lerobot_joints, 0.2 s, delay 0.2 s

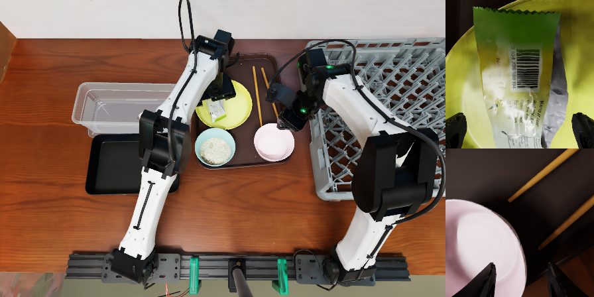R joints 11 119 91 -57 -16 -45, 398 -139 77, 3 28 -96, 83 -54 -13, 36. L joints -21 153 145 -79 -1 -37, 491 68 42, 7 0 -100, 28 -96 2, 75. Camera 64 36 792, 33 1 -94, 1 -100 0
{"right_j1.pos": 11.1, "right_j2.pos": 118.8, "right_j3.pos": 91.0, "right_j4.pos": -57.4, "right_j5.pos": -16.3, "right_j6.pos": -45.1, "right_grip.pos": 39, "left_j1.pos": -21.1, "left_j2.pos": 153.5, "left_j3.pos": 145.2, "left_j4.pos": -79.1, "left_j5.pos": -1.3, "left_j6.pos": -36.8, "left_grip.pos": 83}

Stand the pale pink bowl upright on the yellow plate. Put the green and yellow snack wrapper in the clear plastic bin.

{"right_j1.pos": 10.9, "right_j2.pos": 119.8, "right_j3.pos": 86.8, "right_j4.pos": -53.5, "right_j5.pos": -16.5, "right_j6.pos": -45.3, "right_grip.pos": 39, "left_j1.pos": -20.4, "left_j2.pos": 154.6, "left_j3.pos": 146.3, "left_j4.pos": -78.4, "left_j5.pos": 0.0, "left_j6.pos": -36.5, "left_grip.pos": 84}
